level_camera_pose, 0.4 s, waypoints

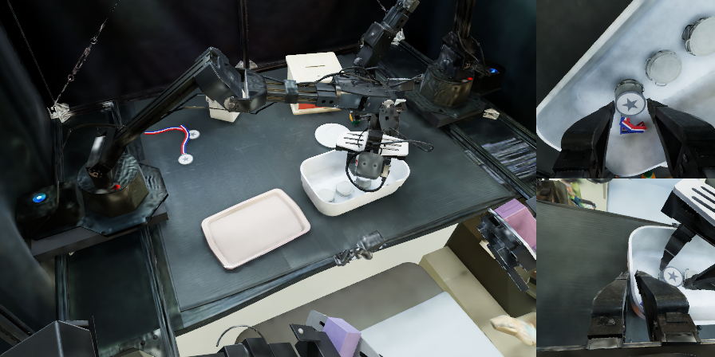R 296 608 671, 27 51 -81, -88 -20 -42, 5. L 230 641 613, 1 100 1, -97 1 25, 38. Camera 680, 0 73 68, 100 0 0
R574652418527551419412480458005 L557660403501600501403501525038

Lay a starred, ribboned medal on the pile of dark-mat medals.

R574652418527551419412480458001 L557662402501600501403501525025
